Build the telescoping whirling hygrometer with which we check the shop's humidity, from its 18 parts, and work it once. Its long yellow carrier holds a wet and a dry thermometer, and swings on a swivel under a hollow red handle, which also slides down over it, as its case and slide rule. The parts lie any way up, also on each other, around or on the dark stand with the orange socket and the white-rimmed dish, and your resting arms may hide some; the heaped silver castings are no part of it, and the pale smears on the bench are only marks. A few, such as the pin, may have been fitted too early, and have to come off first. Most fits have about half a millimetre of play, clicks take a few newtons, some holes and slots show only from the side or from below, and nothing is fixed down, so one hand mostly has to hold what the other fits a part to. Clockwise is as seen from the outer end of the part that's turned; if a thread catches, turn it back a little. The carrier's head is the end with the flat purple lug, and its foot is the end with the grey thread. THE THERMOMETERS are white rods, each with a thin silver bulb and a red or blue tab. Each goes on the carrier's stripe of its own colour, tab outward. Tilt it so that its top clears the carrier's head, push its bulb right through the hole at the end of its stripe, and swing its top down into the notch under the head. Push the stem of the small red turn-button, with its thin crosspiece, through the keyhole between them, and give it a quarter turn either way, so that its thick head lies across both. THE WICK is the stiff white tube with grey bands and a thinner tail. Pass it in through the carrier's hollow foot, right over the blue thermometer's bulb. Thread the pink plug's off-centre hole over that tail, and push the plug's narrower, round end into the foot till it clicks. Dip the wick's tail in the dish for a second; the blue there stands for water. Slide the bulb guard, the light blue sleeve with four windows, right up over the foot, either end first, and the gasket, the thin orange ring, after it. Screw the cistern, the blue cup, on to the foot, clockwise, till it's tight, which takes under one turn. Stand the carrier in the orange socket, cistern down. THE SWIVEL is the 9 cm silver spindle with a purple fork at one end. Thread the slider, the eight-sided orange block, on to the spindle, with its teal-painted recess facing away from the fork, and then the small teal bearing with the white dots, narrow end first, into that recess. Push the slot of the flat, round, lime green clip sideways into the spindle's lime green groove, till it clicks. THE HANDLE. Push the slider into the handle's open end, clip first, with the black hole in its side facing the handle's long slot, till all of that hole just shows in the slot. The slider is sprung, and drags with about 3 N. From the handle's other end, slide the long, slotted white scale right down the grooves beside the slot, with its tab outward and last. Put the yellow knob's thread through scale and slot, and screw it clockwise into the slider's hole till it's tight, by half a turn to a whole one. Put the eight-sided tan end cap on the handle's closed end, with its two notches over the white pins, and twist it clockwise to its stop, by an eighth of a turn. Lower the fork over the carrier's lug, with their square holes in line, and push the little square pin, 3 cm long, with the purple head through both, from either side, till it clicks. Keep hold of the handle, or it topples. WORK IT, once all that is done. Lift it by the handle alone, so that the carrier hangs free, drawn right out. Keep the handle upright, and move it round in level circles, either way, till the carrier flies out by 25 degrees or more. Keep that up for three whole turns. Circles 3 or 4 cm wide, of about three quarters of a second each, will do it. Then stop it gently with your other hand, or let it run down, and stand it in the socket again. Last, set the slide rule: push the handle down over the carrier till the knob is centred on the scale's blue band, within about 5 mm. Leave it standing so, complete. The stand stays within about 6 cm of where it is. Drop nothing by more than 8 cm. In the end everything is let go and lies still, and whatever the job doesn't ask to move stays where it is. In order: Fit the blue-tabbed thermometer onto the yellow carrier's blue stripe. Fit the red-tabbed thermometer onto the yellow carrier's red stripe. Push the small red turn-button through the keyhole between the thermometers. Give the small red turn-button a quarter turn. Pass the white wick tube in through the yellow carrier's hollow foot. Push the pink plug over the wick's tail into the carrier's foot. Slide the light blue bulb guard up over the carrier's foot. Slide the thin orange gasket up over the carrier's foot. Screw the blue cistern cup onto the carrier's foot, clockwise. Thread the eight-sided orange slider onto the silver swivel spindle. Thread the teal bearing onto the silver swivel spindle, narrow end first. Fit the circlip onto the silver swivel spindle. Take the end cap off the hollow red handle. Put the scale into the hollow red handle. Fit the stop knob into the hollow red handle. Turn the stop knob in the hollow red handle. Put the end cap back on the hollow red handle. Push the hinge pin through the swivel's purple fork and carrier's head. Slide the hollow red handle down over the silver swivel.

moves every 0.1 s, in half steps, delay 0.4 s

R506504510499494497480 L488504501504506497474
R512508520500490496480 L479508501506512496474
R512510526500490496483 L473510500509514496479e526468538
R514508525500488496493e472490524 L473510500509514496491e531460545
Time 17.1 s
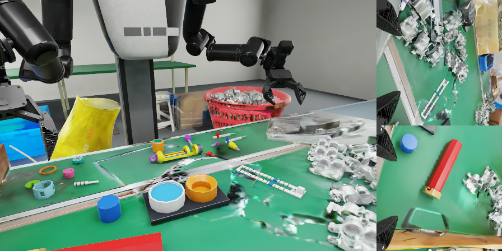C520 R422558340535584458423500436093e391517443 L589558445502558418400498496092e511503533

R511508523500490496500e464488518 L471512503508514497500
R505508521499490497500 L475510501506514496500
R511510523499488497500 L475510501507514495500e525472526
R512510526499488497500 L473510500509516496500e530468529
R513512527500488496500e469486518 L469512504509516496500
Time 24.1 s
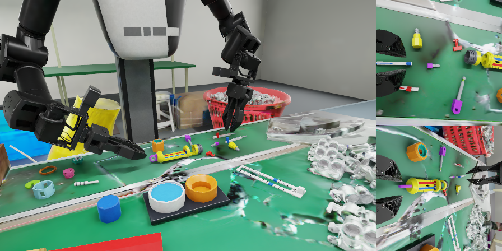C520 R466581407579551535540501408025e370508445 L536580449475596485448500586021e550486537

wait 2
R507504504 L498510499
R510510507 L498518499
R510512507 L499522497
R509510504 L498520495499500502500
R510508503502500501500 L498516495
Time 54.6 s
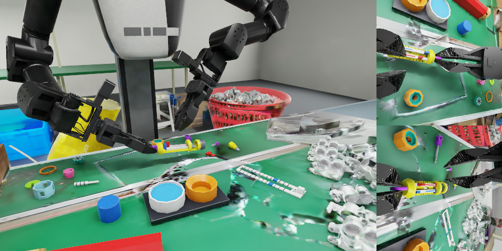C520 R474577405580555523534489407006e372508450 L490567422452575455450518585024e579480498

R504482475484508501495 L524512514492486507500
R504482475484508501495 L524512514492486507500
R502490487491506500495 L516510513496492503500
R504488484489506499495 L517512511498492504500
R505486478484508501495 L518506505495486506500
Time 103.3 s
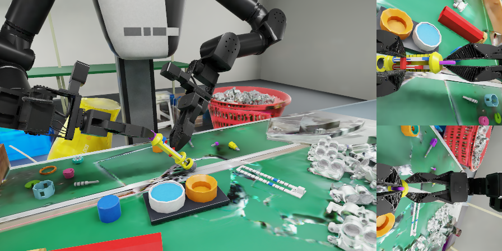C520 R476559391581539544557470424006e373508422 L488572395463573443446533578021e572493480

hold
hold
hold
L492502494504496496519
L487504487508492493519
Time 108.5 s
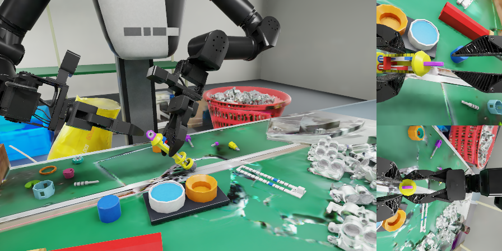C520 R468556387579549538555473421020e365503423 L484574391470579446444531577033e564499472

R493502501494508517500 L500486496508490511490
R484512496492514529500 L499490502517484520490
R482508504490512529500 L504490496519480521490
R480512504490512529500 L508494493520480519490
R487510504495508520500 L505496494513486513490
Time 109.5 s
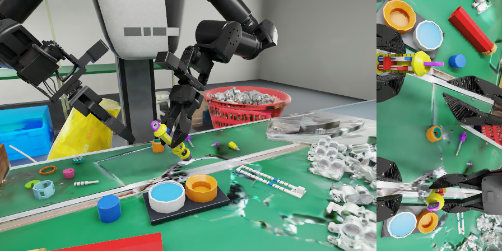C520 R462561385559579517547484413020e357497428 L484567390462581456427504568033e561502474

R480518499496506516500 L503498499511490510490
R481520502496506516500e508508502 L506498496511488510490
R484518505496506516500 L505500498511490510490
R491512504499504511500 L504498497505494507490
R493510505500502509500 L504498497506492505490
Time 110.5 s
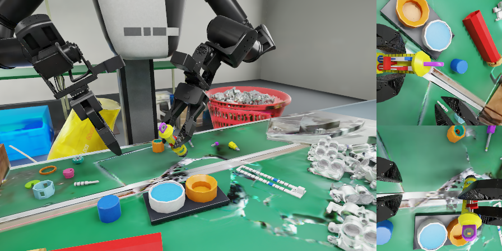C520 R452571385537593507539491408020e359499427 L484566390455582464418478553033e558505475

R480518499499506515500 L503500499511492510490
R479520503498508517500 L505500498512490511490
R481518502498508517500 L506500496512488511490
R489512504500504509500 L505500498506492505490e511492496
R489512499499504511500 L505500498508492506490e513488496
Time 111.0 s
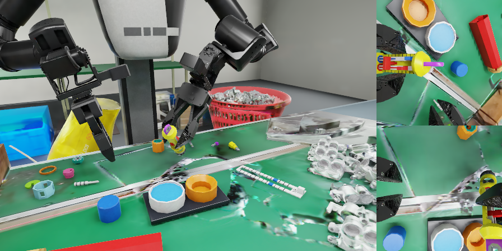C520 R447575386525597504534495406020e361501426 L486566390452581468416469545033e558504474

R479516498498508517500 L511502501513490509490
R480518499499510520500 L513502497514488512490
R485516499499508515500 L507498495509490509490
R486514497499508515500 L506500496511490510490
R479514498499510520500 L505500498514488512490
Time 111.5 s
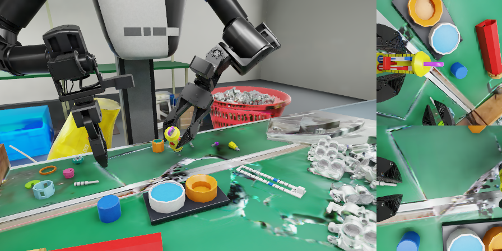C520 R442579385512599501528498404020e366503423 L487566390448580471416458534033e559504473

R481514497497510519500 L511500496514486512490e508492493
R489510499498506513500 L506498496509492509490e512490495
R496504498 L514504498515488510490
L512500499522482518490
L517502493524478519490
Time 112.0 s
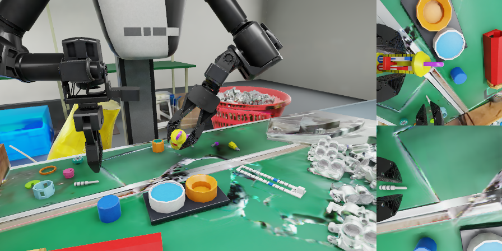C520 R436582385495600499519500402020e372506419 L488566389442577474419446520033e558504472

L516500490524478519490
L515498492524480519490
L515498492522482518490e507490486
L511500492514488512490e509490491
L513504496513488509490
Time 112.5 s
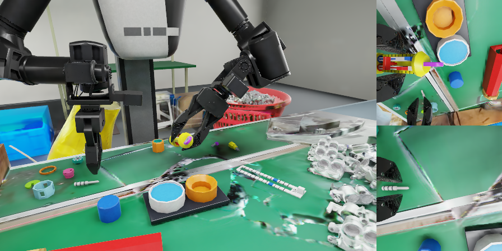C520 R436583385493600499518500402020e374507418 L491566388435573479426433497033e559503470

L510500498516486513490
L511500496517488511490
L507498495515488510490
L505496494514488512490
L507500495514488512490
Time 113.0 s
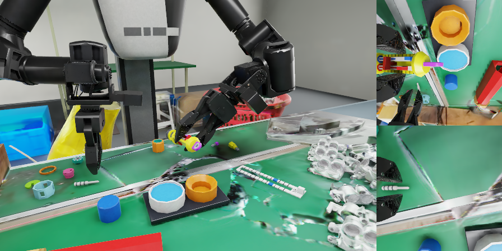C520 R436583384493600499518501402020e374507418 L494566387429567481437426477033e559502467

L506500496510492507490
L504498496512492508490
L504496496514488512490
L507500495516488513490
L504500497512492508490
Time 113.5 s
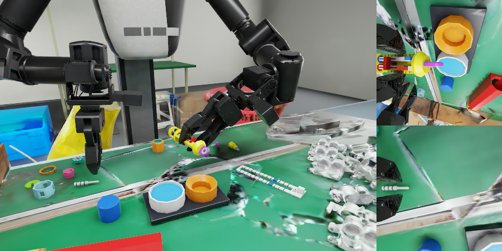C520 R436583384493600499518501402020e374507418 L496566386425563482446425462033e559502466

L504498497510492507490
L503494495512490511490
L506500496516488513490
L503500495511492510490
L501500498505496503490
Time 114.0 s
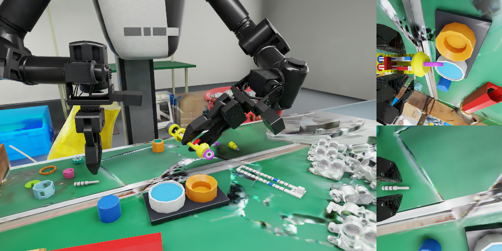C520 R436583384493600499518501402020e374507418 L497565384421558482457425449033e558502464

hold
hold
hold
hold
hold
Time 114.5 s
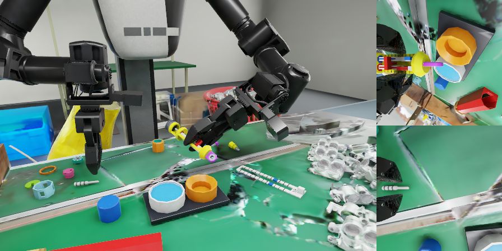C520 R436583384493600499518501402020e374507418 L497565383419555482464428441033e558502464

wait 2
R500508500
R500514500
R501516503
R501514503
R502512501
R502510501503502499500
R502510501
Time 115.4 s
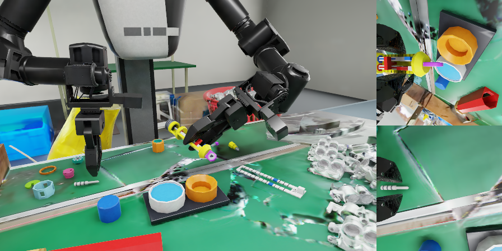C520 R436585384493600499518500402020e374507419 L498565384419555482464428441033e558502464

R501508498
R502508501
R502508501
R502508501
R502508501
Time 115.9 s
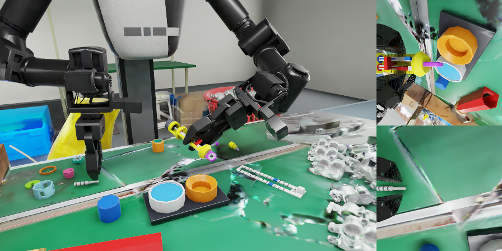C520 R436588384493600501518502402020e374508420 L498565384419555482464428441033e558502464

R502508501
R502508501
R502508501
R502510501
R502510501
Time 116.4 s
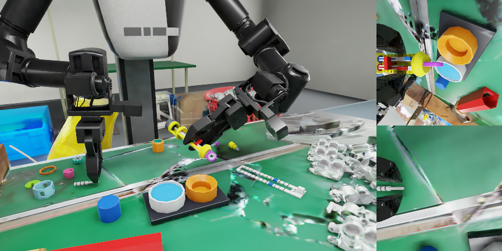C520 R436590384493600501518502402020e375508420 L498565384419555482464428441033e558502464

R502506501500500500493
R502502501500500500493
R501502503500500500495
R500502504
R502502505
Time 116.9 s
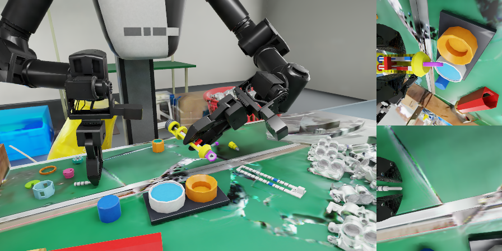C520 R436591384493600500518502402019e375509421 L498565384419555482464428441033e558502464

R502502505
R500502504
R502502505502500501486
R502502505502500501486
R502502505500500500492
R500502504
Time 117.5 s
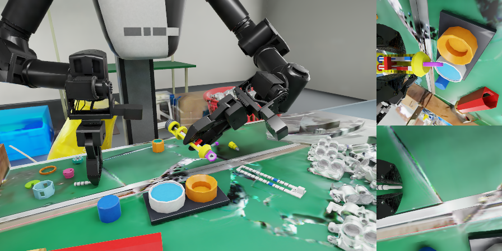C520 R436591384493600500518501402014e375509421 L498565384419555482464428441033e558502464

R500502504
R500502504
R500502504
R500502504
R500502504
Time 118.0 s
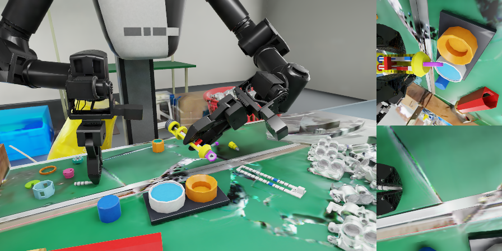C520 R436591384493600500518501402005e374508421 L498565384419555482464428441033e558502464

R500502504
R500502504
R500502504
R500502504
R500502504
R502474505502494496496
R502446505503486495496
R504450500499474488496
R506466496499466484496
R502474505501466485496
R505474503499468484496
R508474511501466485496
R508472511500466487496
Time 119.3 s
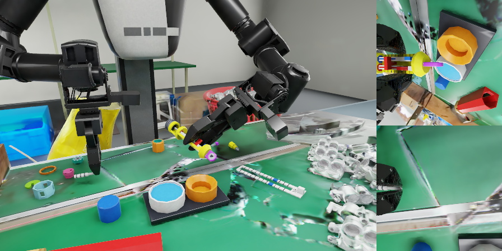C520 R437583386500600501535501406005e367503419 L498565384419555482464428441033e558502464

R512472513498466486496
R514472516499464484496
R516472522500464487496
R517472520499466488496
R521470524500464487496
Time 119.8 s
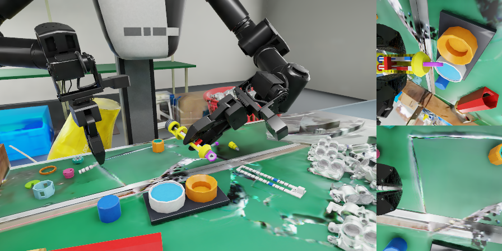C520 R440577389514599504563495422005e356492417 L498565384419555482464428441033e558502464

R522470522500464487496
R524470523498464486496
R528470525498464486496
R523476521499472488496
R519482516500480491496
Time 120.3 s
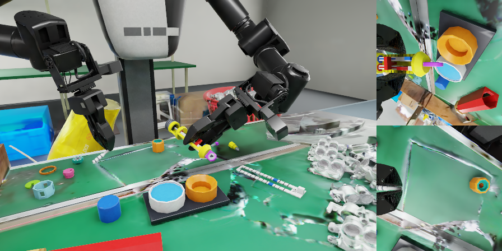C520 R445570397523596512584487447005e350483413 L498565384419555482464428441033e558502464

R515484514499482493496
R513486513498482495496
R515486514500482496496
R517486515499482493496
R521484515500482491496
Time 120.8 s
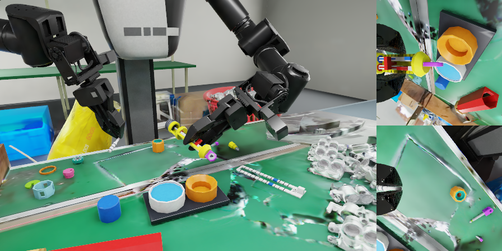C520 R451565403529594519592477469005e350480409 L498565384419555482464428441033e558502464

R517486515499482493496
R520486514499482493496
R519486516499482493496
R521486515499482493496
R519488516501482494496
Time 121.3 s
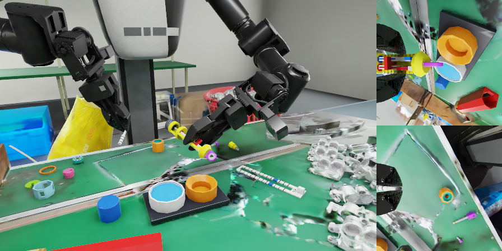C520 R454561408531592524595472485005e352482408 L498565384419555482464428441033e558502464

R520486514501482494496
R520486514499482493496
R523486516500480491496
R520488514499484493496
R521488511499484493496
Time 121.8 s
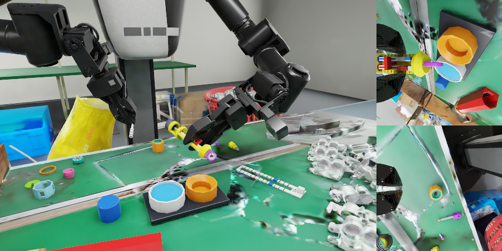C520 R458558413531590530594467502005e355485406 L498565384419555482464428441033e558502464

R521488515500478491496
R522488513500478491496
R516492508498486495496
R519492507499484493496
R521492508500478491496
